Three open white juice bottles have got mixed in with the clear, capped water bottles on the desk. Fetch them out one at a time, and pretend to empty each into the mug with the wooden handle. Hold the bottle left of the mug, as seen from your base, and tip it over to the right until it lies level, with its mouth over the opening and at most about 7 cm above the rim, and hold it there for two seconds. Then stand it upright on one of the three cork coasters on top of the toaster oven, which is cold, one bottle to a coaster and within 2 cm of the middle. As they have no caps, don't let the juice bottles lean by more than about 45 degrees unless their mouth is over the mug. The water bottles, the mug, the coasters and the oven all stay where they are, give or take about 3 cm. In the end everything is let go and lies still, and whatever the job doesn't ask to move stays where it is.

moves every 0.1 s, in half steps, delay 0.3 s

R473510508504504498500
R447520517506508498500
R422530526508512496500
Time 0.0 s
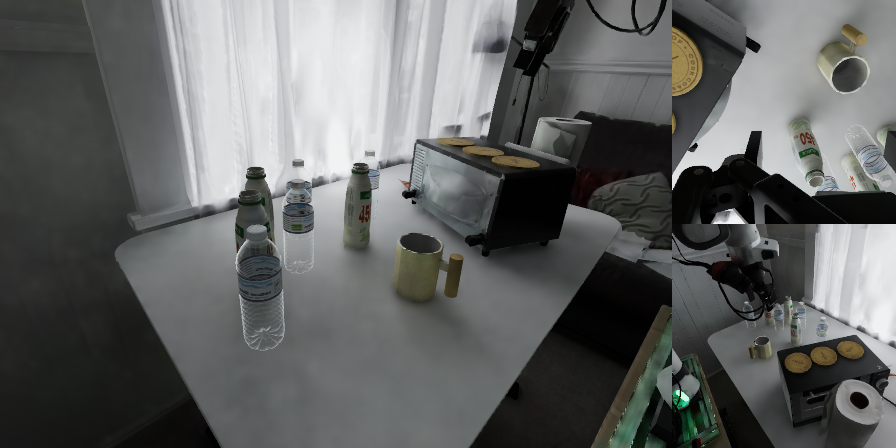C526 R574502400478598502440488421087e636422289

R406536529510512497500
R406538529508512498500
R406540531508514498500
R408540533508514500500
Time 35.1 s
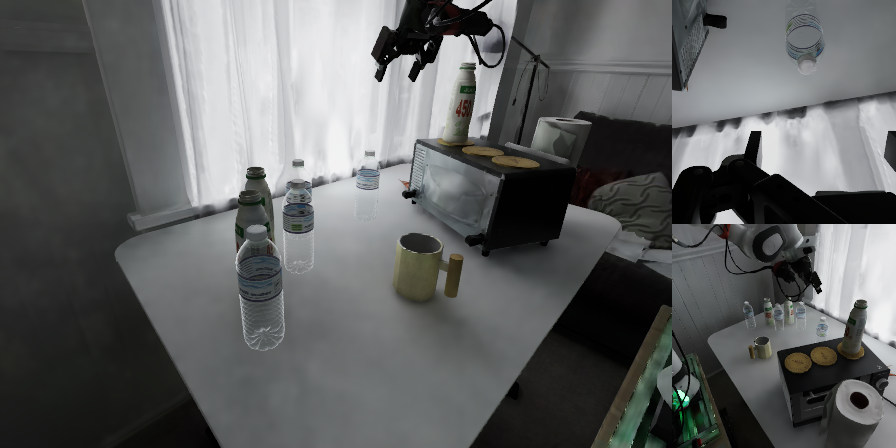C526 R527509449479588542412502452088e600419326

R431538482502492500500
R421540477504492500500
R435534484504494500500
R433538480504492502500
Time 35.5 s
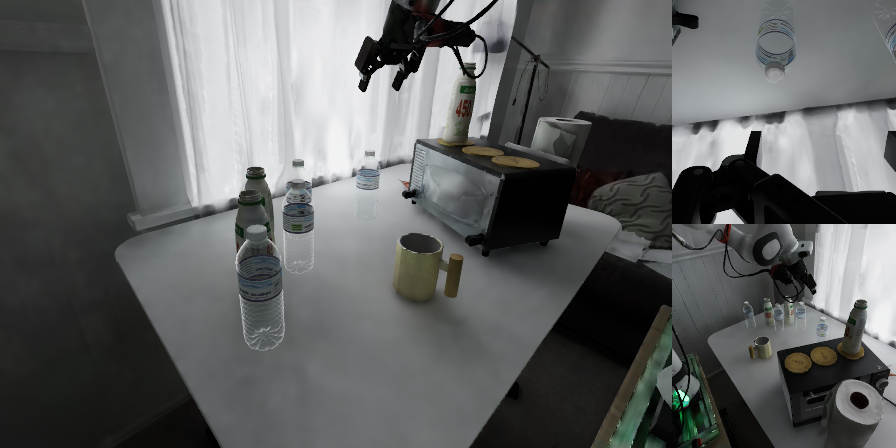C526 R518514443477589540415502447088e598420328

R429540478504492502500
R424542472504490502500
R435536478502492502500
R431536476502492502500
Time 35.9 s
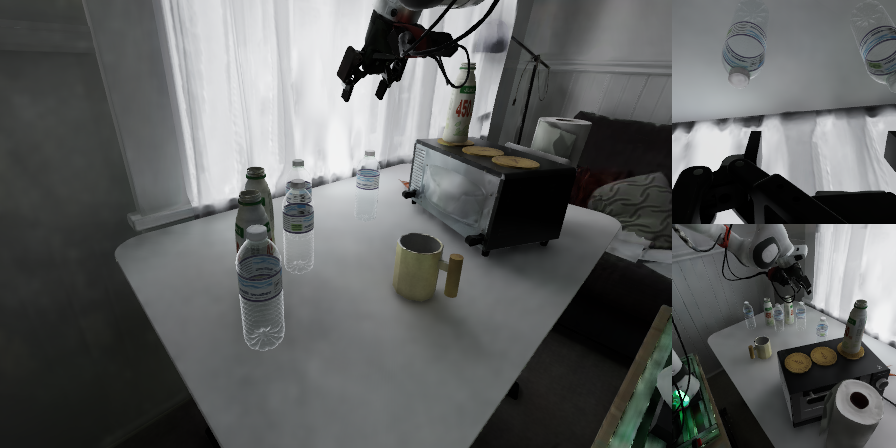C526 R508518438474588539418502442088e595421329

R429538474504492502500
R422540469504490502500
R433536476502492502500
R431536474502492504500
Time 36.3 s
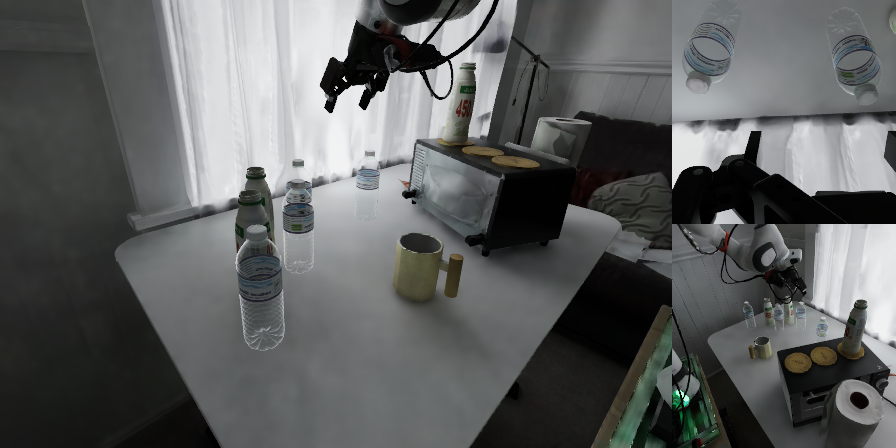C526 R500523432472588538422502438088e592422331

R430536472504492504500
R420540465504490504500
R431534474502492504500
R430536470502492504500
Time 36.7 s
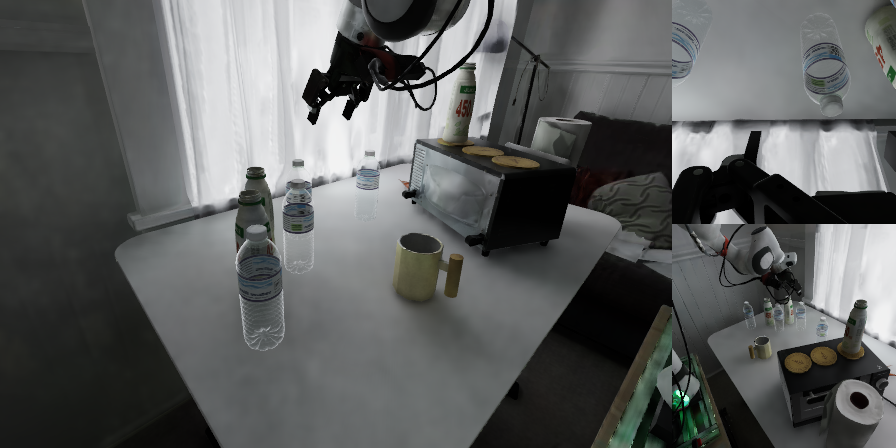C526 R491527425470588536425502434088e588423332

R428536470502490504500
R422536465502490504500
R429532474502492504500
R433528478502494504500
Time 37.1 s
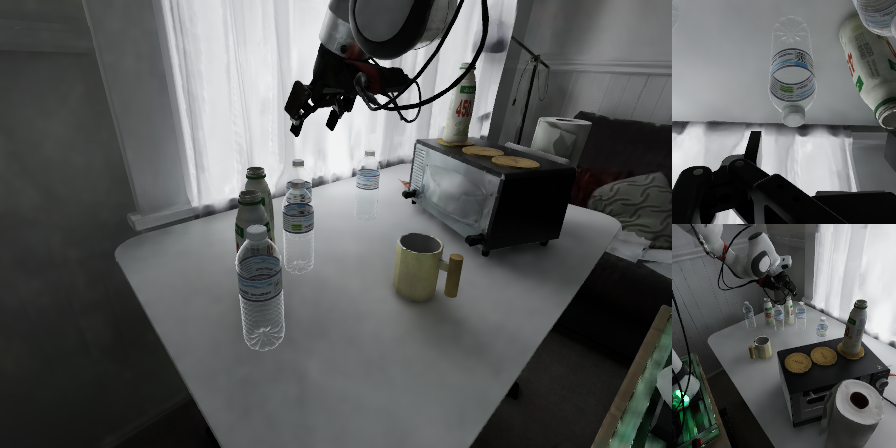C526 R483532418468588535429502429088e585424333

R439526484504494504500
R445522487504494504500
R450522491502496504500
R456518495
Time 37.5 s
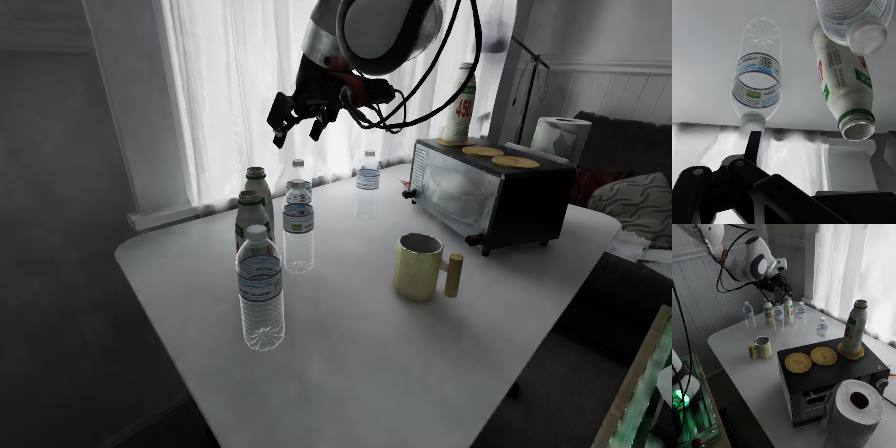C526 R476536411465588533433501426088e581426333

R460516500502498504500
R462514502
R464514502
R466514502502498504500
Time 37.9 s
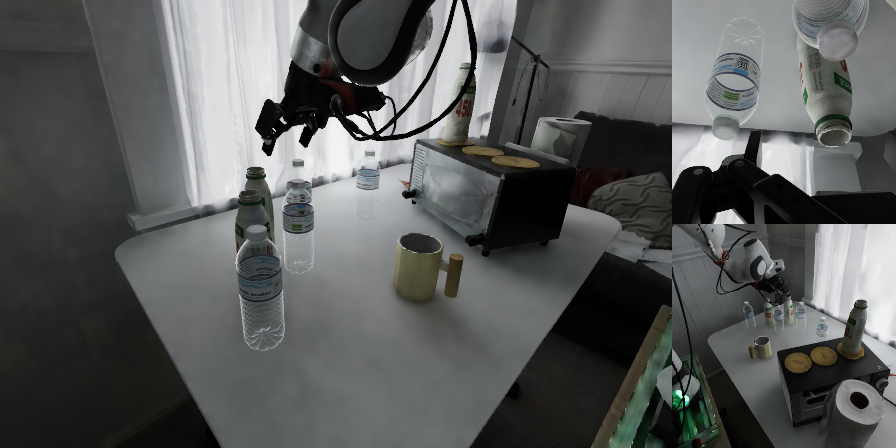C526 R472538407464588532435501424088e579427334

R466514504
R470512506
R473510510
R475508513
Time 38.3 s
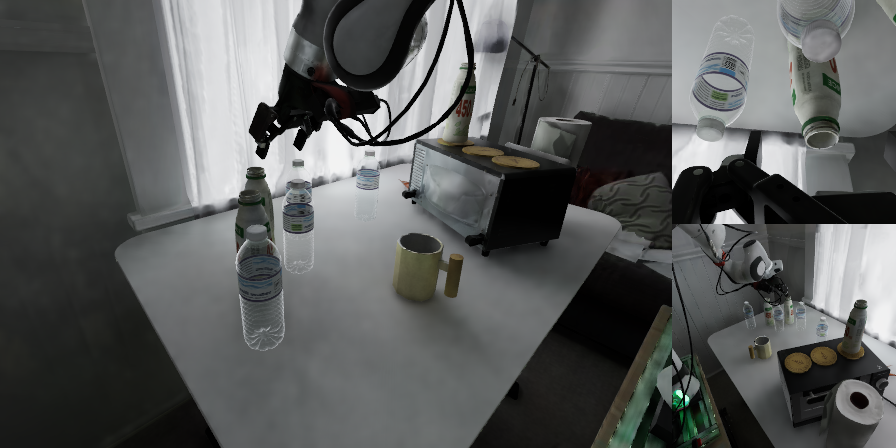C526 R469539405463588531436501423088e578428334

R477508515
R477508513
R479508513
R481508513
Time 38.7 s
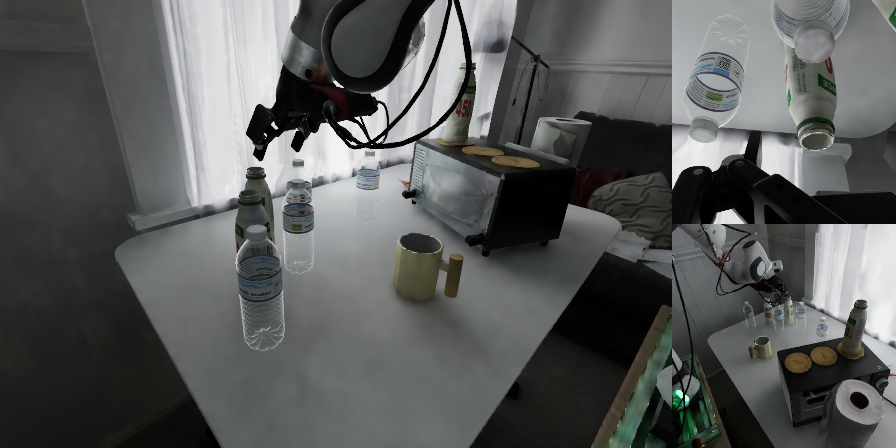C526 R469539405463588531436501423088e577428334

R487506509
R494502508
R498500504
hold
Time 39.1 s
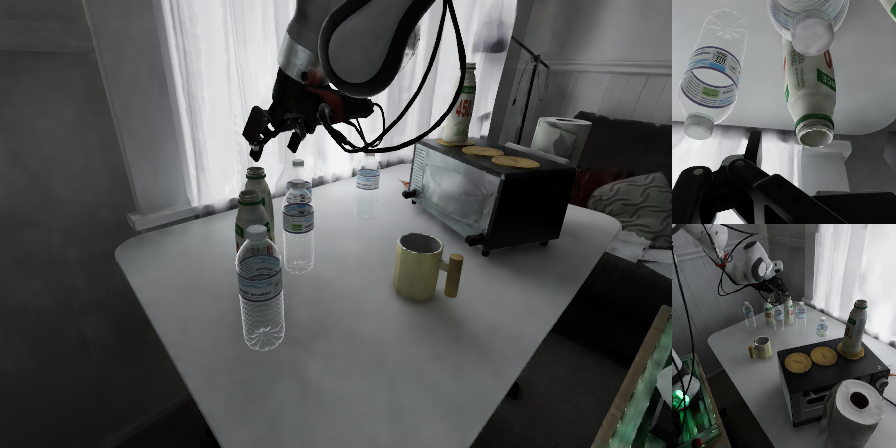C526 R466540406462587532436500423088e576429335

R504496498
R504498498
R504498498
R504498498
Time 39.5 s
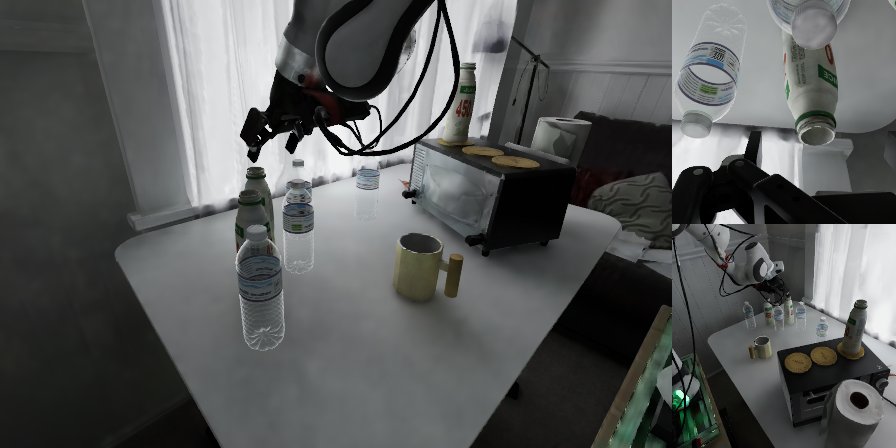C526 R466541407462587532436500423088e574430336

R504498498
R504498498
R504498498
R504498498
R492524506
R479548515
R471564520
R458582528
R450590535
R448588535
R448580535
R450572533
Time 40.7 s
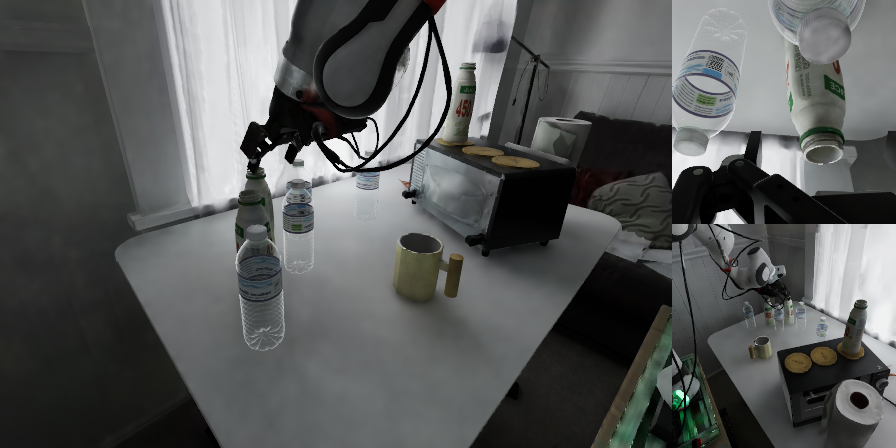C526 R464549409463587532436500423088e570435339

R456556528
R463544524
R471530518
R477520513
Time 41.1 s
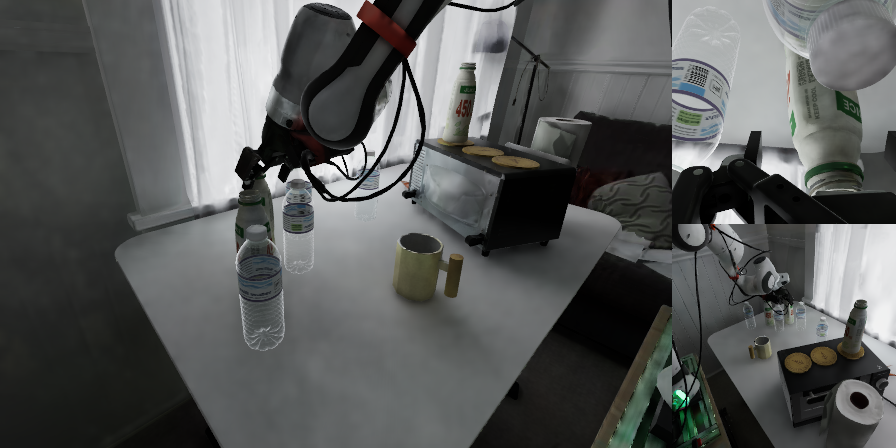C526 R459560413463587531436500423088e563442344

R483512509
R488508507
R488508505502500502460
R488510505502500502460
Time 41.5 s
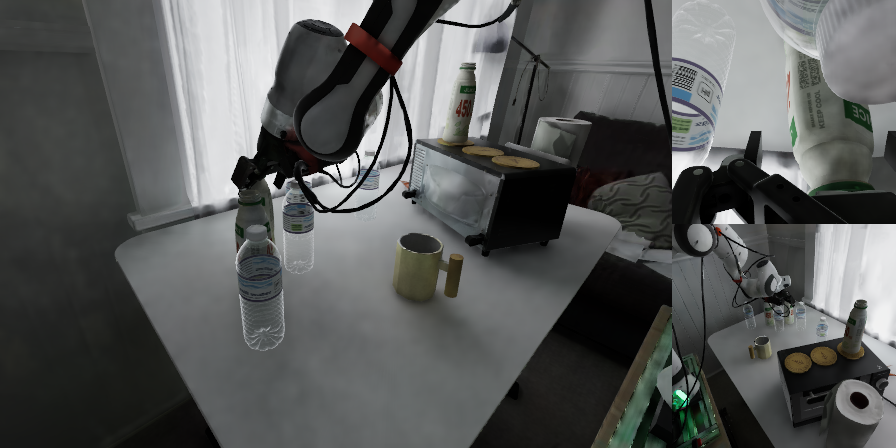C526 R457563414463587532436500423088e561445345

R490510505502500500460
R492508504500500500460
R496506504500500500460
R498504502500500500460
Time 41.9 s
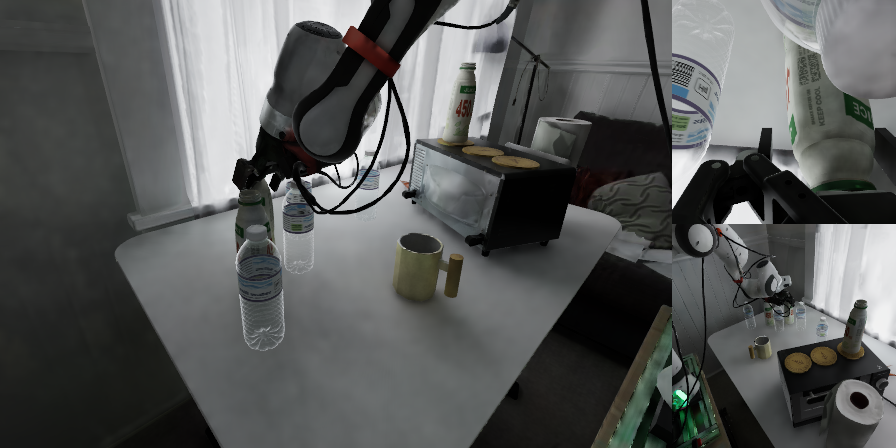C526 R456563415462587532436501423064e560446345

R500482500500500500460
R500462500500500500460
R502426500
R504396496
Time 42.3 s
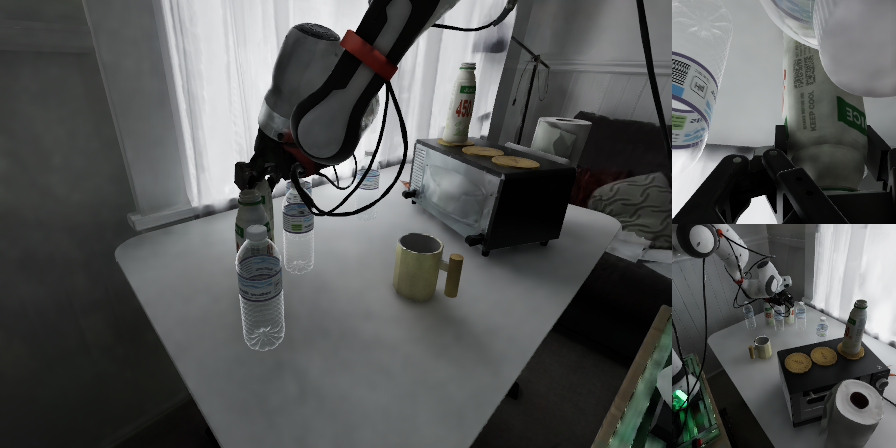C526 R455563415462587532436501423055e560446345

R510410493
R517434489496500496490
R521466485494500496490
R521488485494498496490
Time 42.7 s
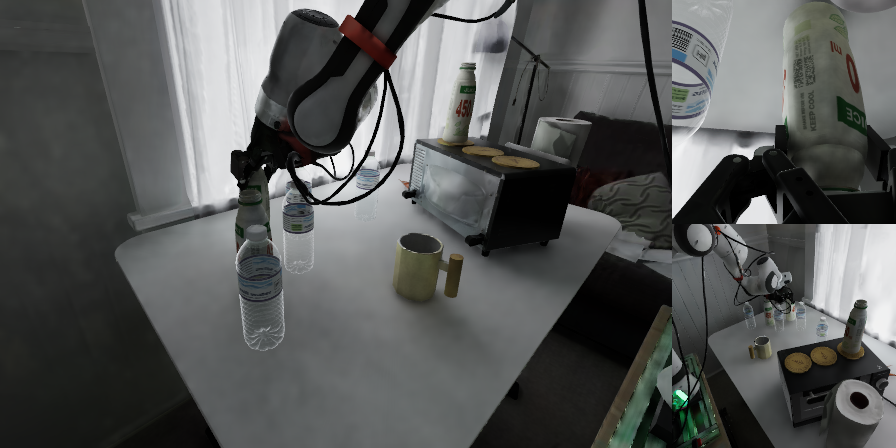C526 R453554417460585534436501423055e561444344

R521496483494498496490
R521496483494498496490
R519492487496498496490
R515488489
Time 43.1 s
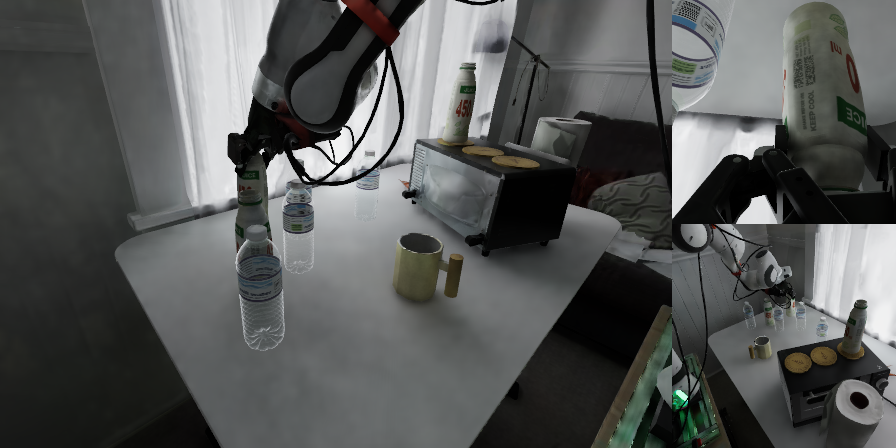C526 R453551417461585534435501424055e563441343

R510490493
R504494494
hold
hold
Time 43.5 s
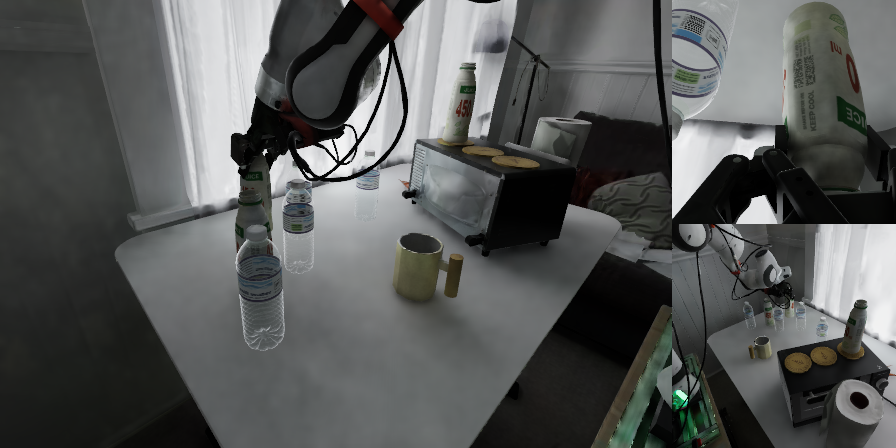C526 R455550415462586533436501423055e565440343

R498504504
R496504504
R496502504
R496502504
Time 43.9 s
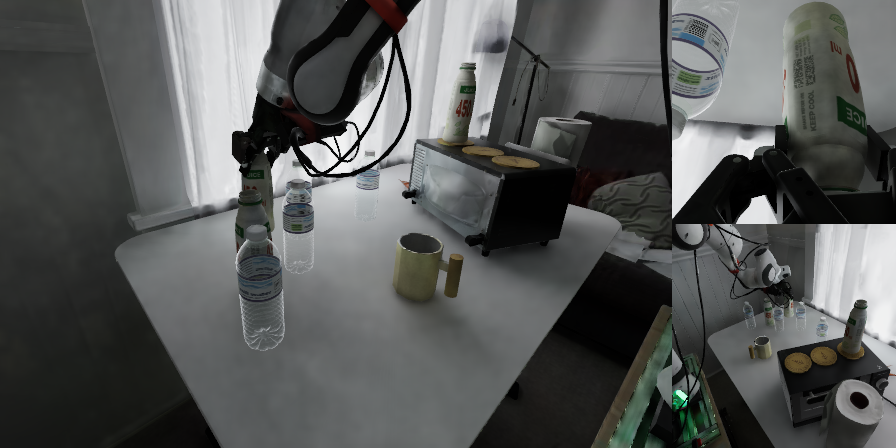C526 R456549414462587532436501423055e566439342

R496502504
R496502504
R496502504
R496502504
R505468510498506504490
R515434517494512508490
R533392522491518510490
R551362523491520512490
R575350516489524509490
R596354508488526507490
R606388498488524505490
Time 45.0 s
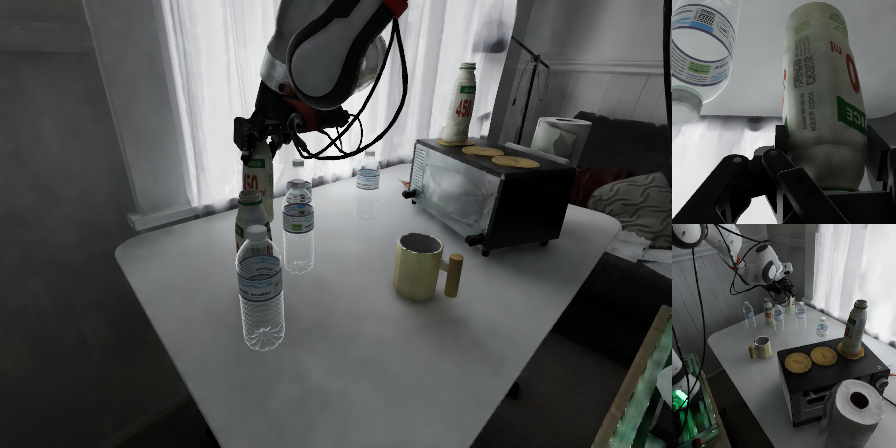C526 R457539419460586533430495428055e570435341

R611418492488522501490
R609442488490520501490
R583466485492514500490
R585480479490516499490
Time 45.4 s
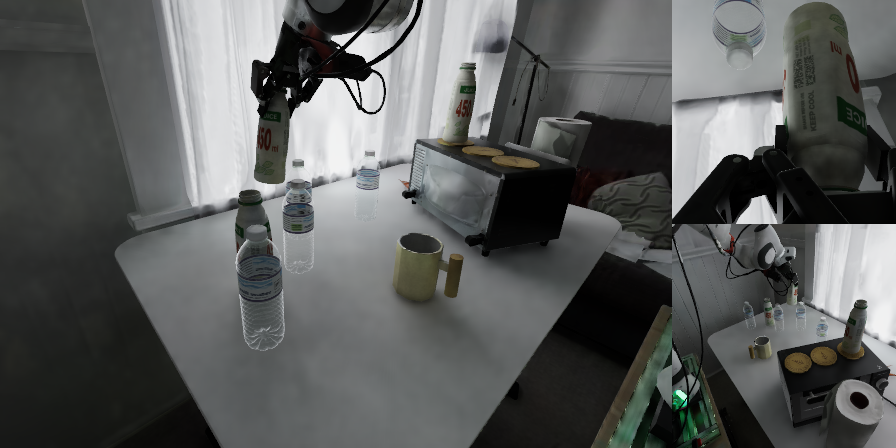C526 R469520424460585533422488439055e581427336

R592488475488518499490
R606490474486522499490
R589490477490518497490
R588498467488520497490
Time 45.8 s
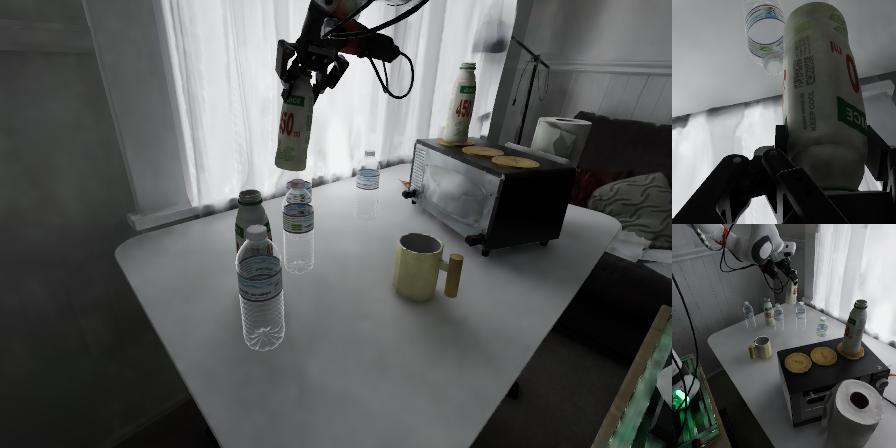C526 R480516423463587532417485446055e588423330

R589508455486522499490
R593518445482526499490
R579514452486522499490
R577518448486522499490
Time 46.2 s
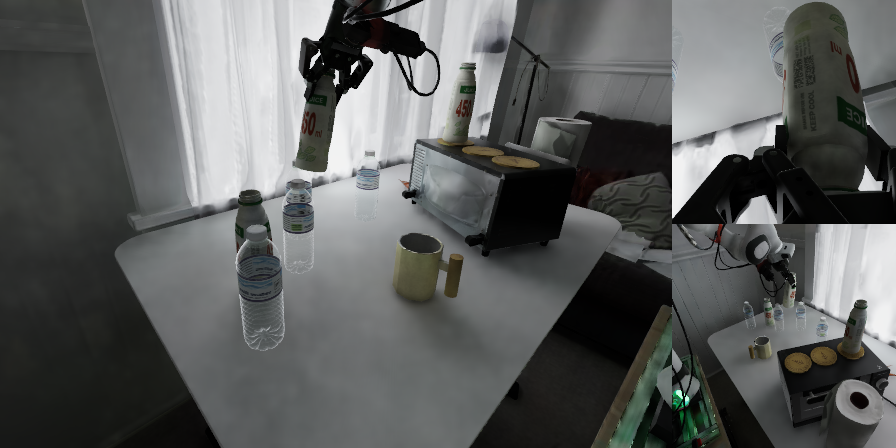C526 R491516420466589530413483453055e594420326

R575524442484524501490
R582532435482526501490
R569524446486522501490
R567526444486524499490
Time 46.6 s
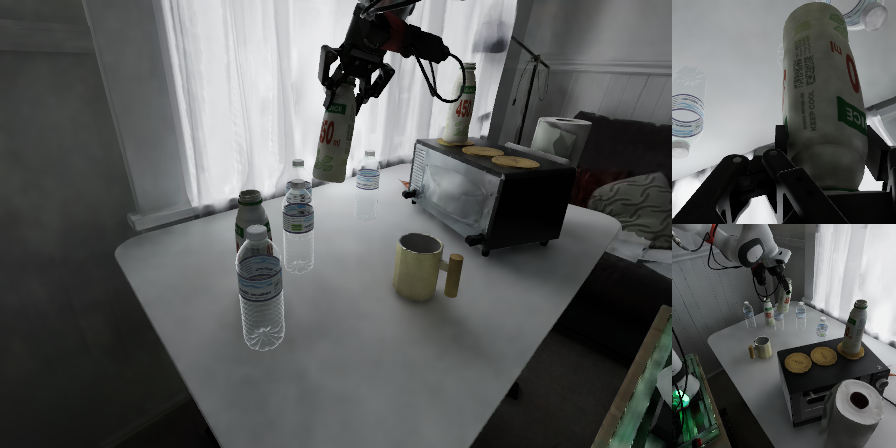C526 R501520414469591526410480462055e598418321

R568528440484526499490
R570534432482528499490
R559526445486522501490
R557528441486524501490
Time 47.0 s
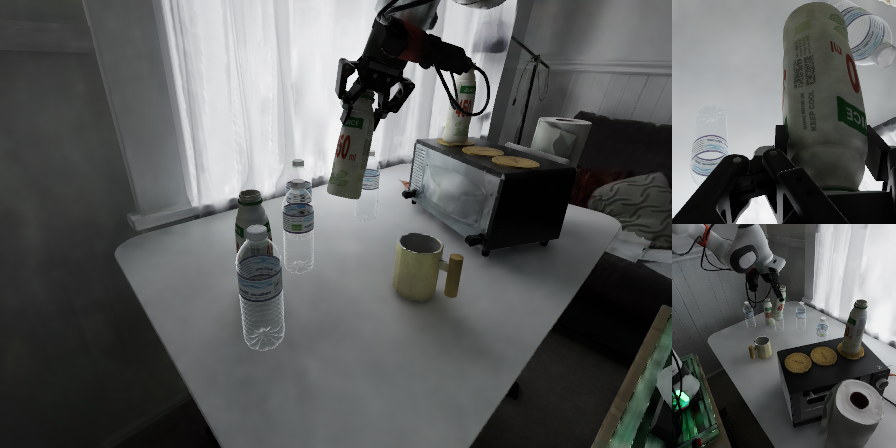C526 R509526407472593522406478473055e602417317

R558532437484526501490
R562538431482530501490
R551528443486524501490
R550530439484526501490
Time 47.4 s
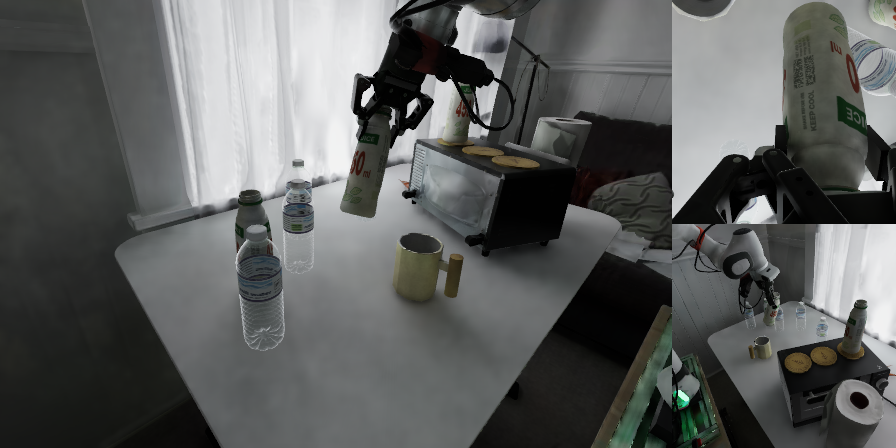C526 R516532399474595517404476483055e605416313

R548532435482530501490
R550538429478532501490
R551544421474536502490
R549546419470540504490
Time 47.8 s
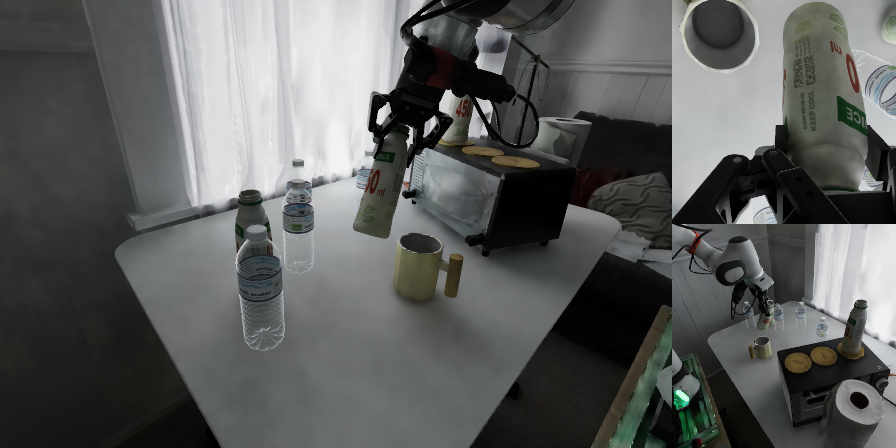C526 R523538391475596511403476496055e608416310

R538532436478532503490
R525522451474534504490
R514516461469538508490
R502512470463540512490
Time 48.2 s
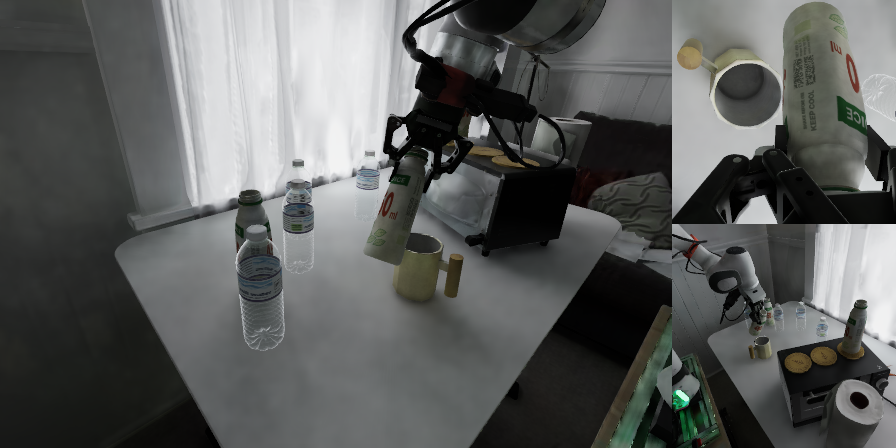C526 R530546381476597502404476514055e609416309

R495512478461540514490
R489512483457536514490
R483514489455534513490
R480516497453530515490
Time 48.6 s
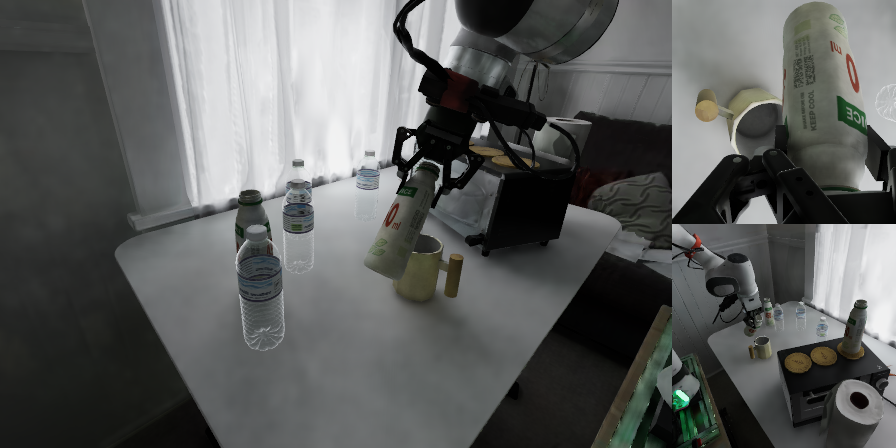C526 R531549376470595491410475535055e610416310

R480520501453528517490
R480522503453524517490
R482526505453522519490
R482528507453520519490
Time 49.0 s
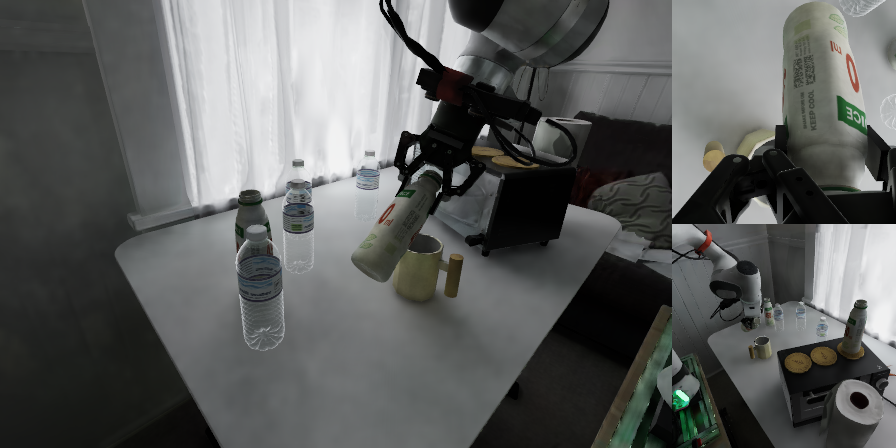C526 R529550373459588476419477555055e608417315

R483530509453520521490
R487532511455520521490
R491532516459518520490
R497530516467514516490
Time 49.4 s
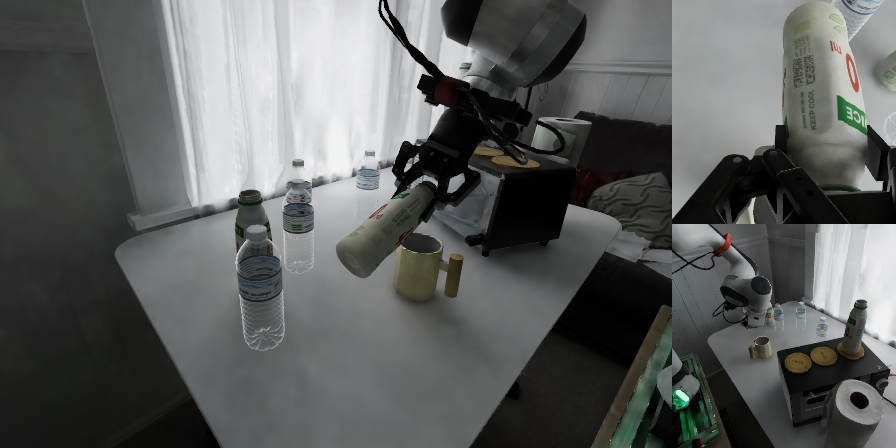C526 R526552371446575461428483567055e602418323

R497528516471512514490
R497528512473512512490
R497526510473512512490
R501526510475512511490
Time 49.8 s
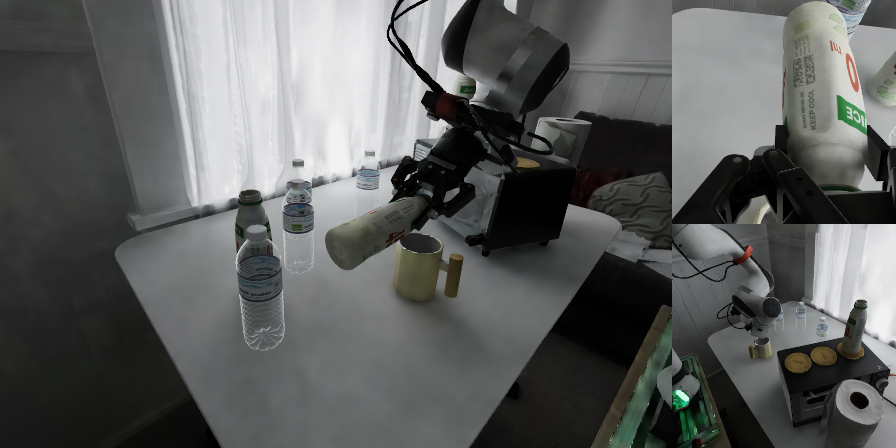C526 R525555372435561454435487575055e596421332

R503520510482508507490
R508516508488504503490
R506510506492502500490
R506506504492502498490
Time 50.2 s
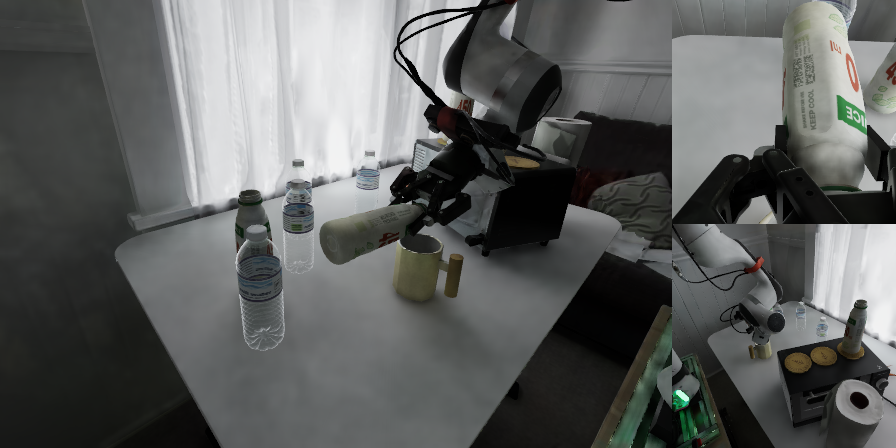C526 R524558372429551452440491579055e592424339

R506502504494502498490
R508504502494502498490
R508504502494502498490
R506504502494502498490
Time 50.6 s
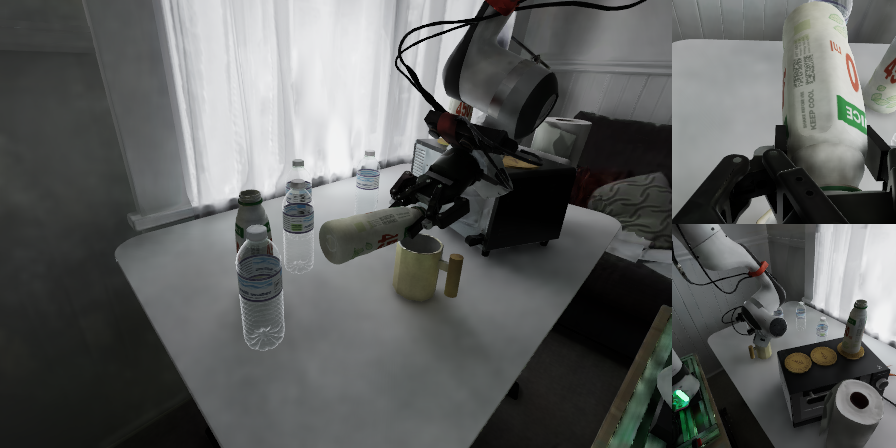C526 R523559373428550451440491579055e591426341

R504502500
hold
hold
hold
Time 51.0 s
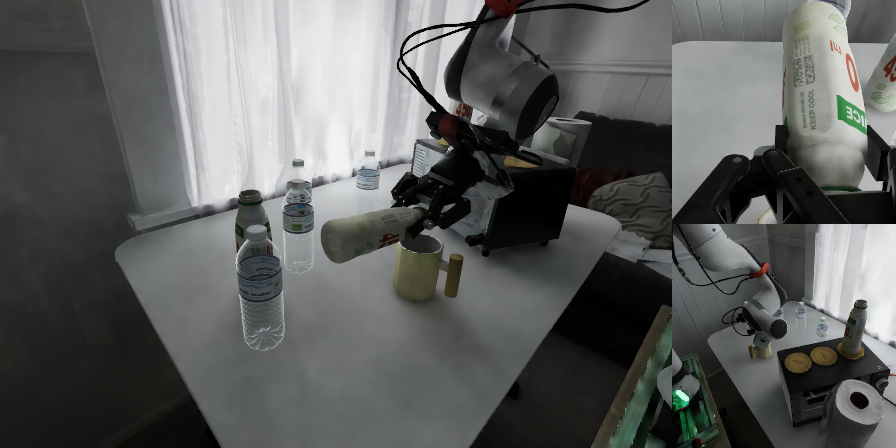C526 R524559373428549451441492580055e591426342

hold
hold
hold
hold
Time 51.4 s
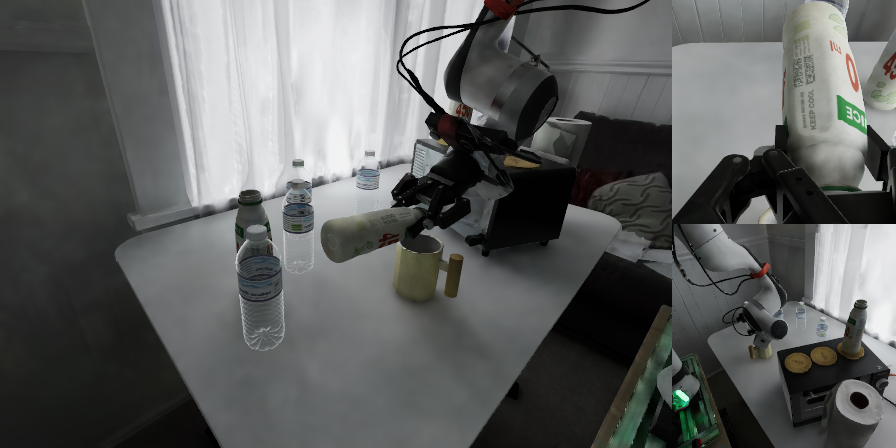C526 R524559373428549451441493581055e591426342

hold
hold
hold
hold
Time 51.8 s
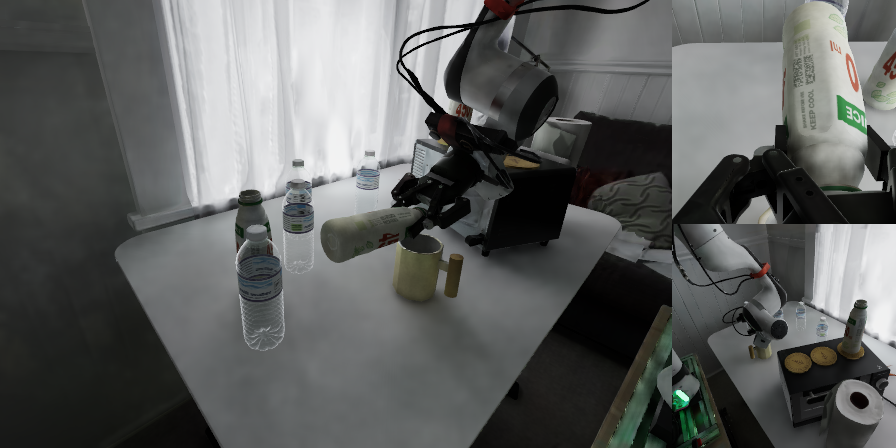C526 R524559373428549451441494581055e591426342

hold
hold
hold
hold
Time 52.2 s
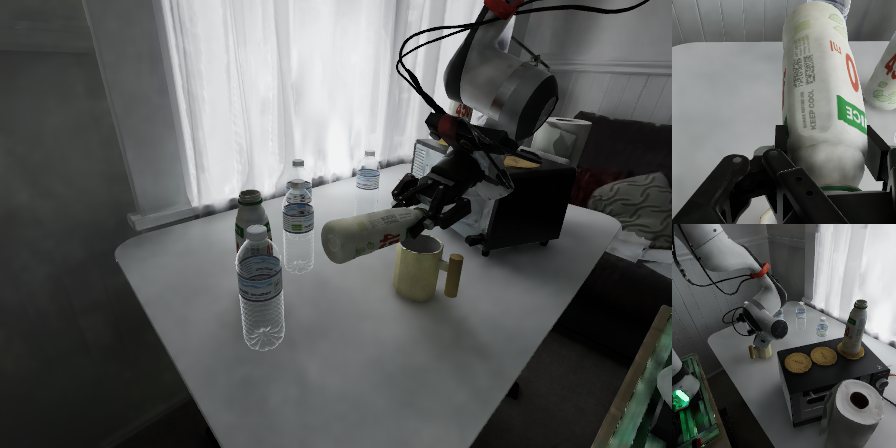C526 R524559373428549451441494580055e591426342

hold
hold
hold
hold
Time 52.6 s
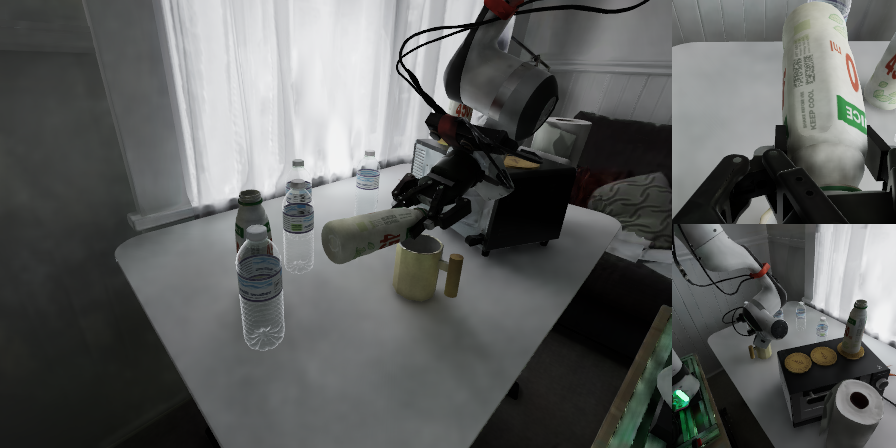C526 R524559373428549451441494580055e591426342

hold
hold
hold
hold
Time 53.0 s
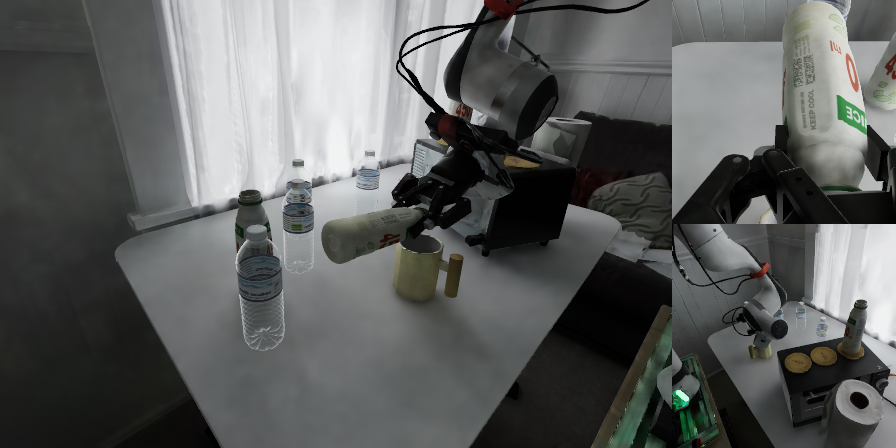C526 R524559373428549451441494580055e591426342

hold
hold
hold
R504494498513494491490
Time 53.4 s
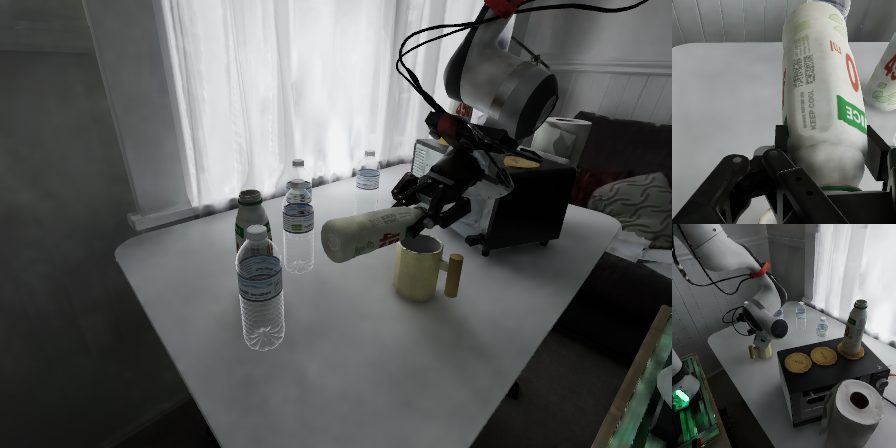C526 R524559373428549451441494580055e591426342

R508486496525488481490
R510478499536484474490
R508468498542484472490
R510466497546484473490
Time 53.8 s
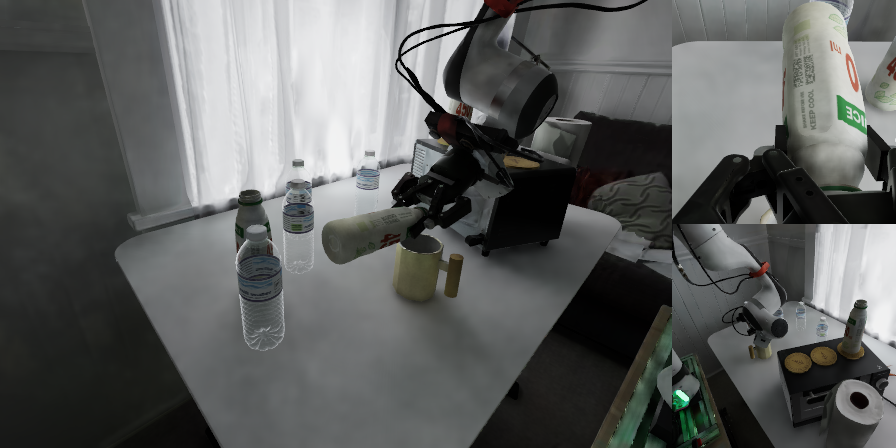C526 R525559373431553450438493578055e592425339

R514468497546486475490
R518472497547486477490
R522476499547484477490
R522480501547484479490
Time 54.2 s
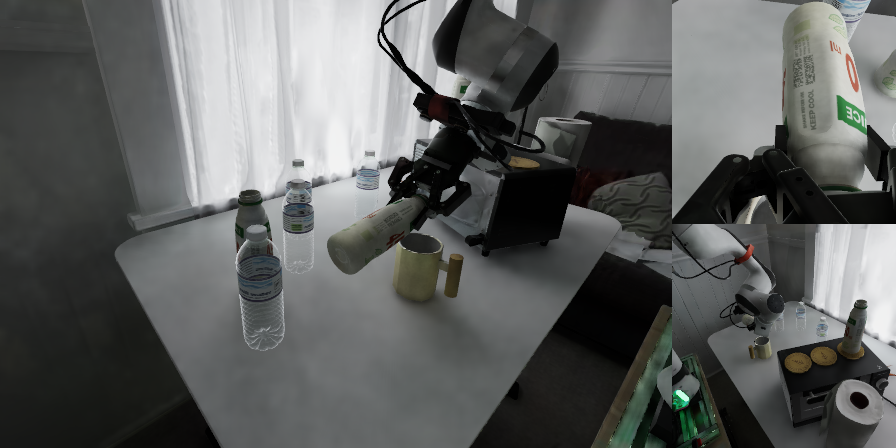C526 R525555374445572457429487569055e597420329

R522482503547484479490
R522484505547482481490
R522486507547480481490
R520484507547478483490
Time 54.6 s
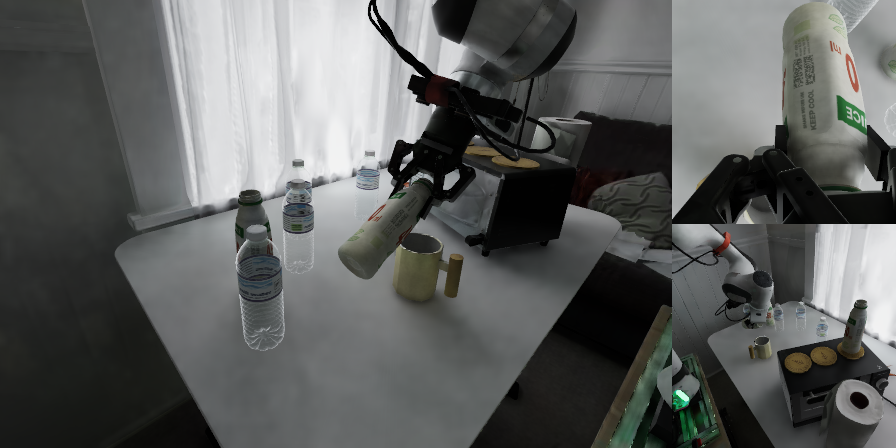C526 R527551374458586471421481558055e605417319

R520484507545476485490
R517476513545474487490
R519468521543474486490
R513446545543472488490
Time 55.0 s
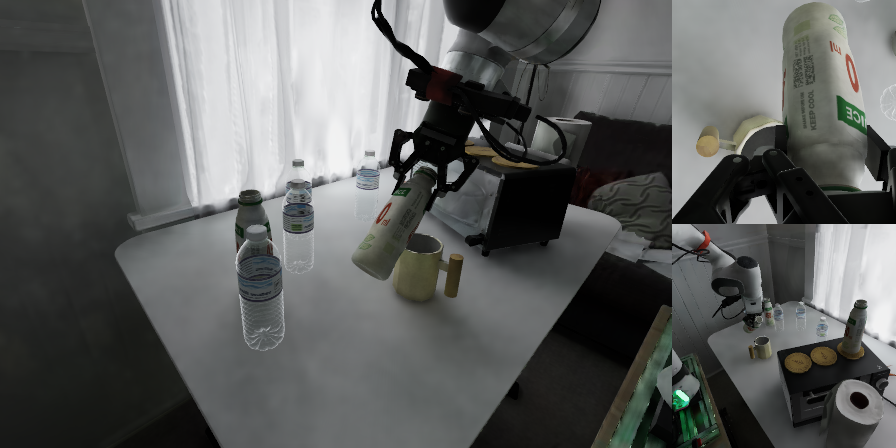C526 R529549376470595488413478544055e610416312

R508428563543470488490
R515418591543470488490
R520412611541472488490
R528424612533476490490
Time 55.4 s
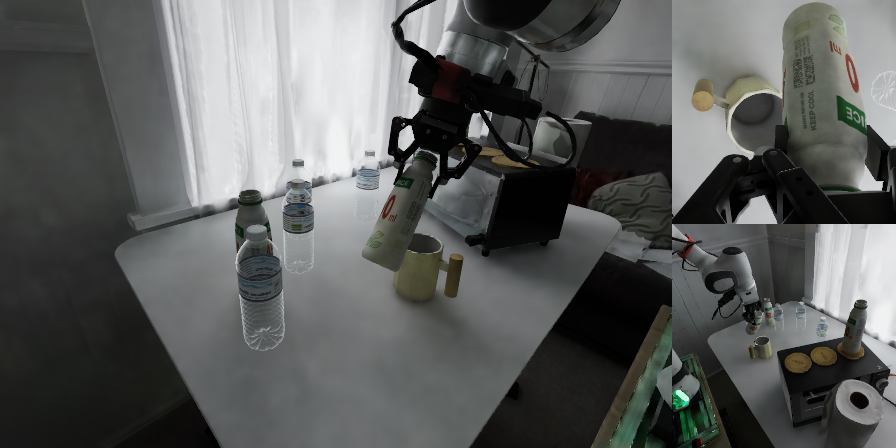C526 R530542380477597505406477525055e613416306

R532438604525480489490
R535450594519480487490
R526470568513484489490
R530472566511484489490
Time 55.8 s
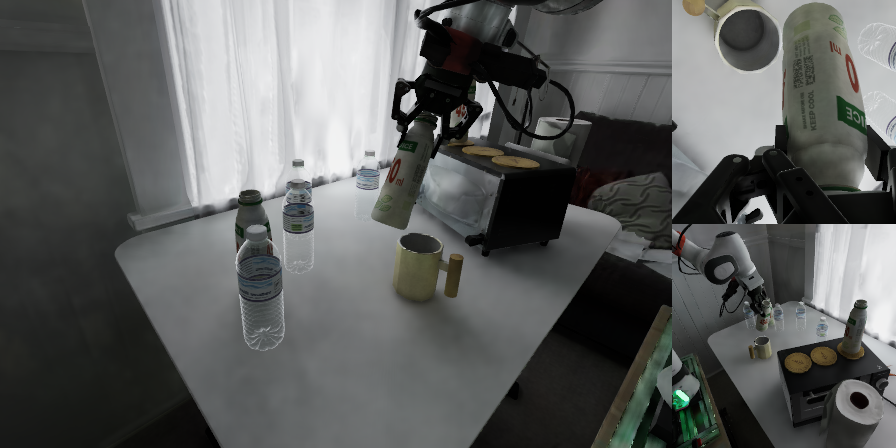C526 R533529395480595522403477511055e616416301

R536470568509484488490
R546464579511482487490
R538472564507486488490
R540472564507486488490
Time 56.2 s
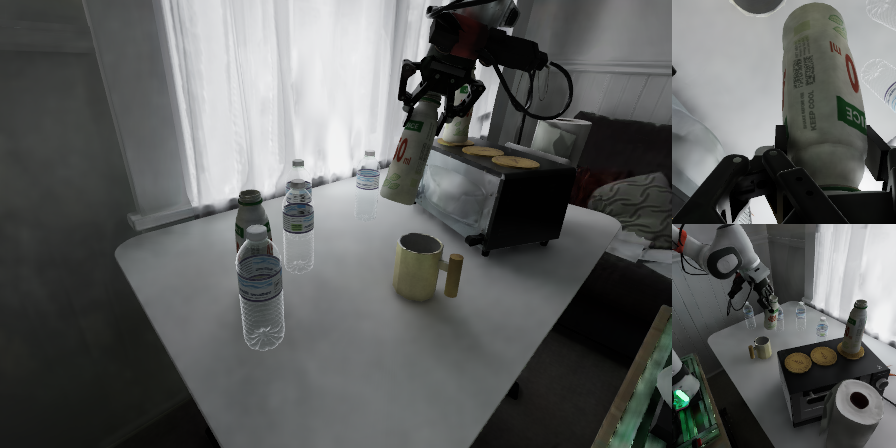C526 R536523404482594529402480504055e615417300

R544470567507486488490
R550464575509486488490
R543474561507488488490
R546472563507488488490
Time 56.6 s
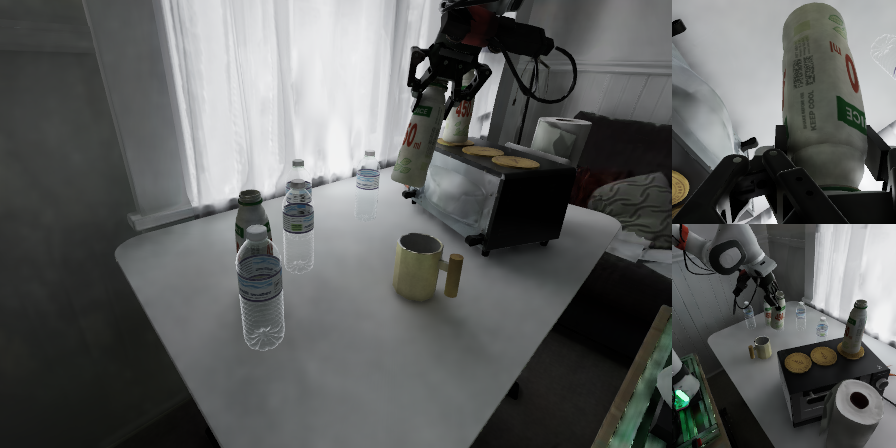C526 R542517413483593534402483499055e616417301

R548472563507488488490
R556466571507486488490
R547476559505488490490
R551476561503488488490
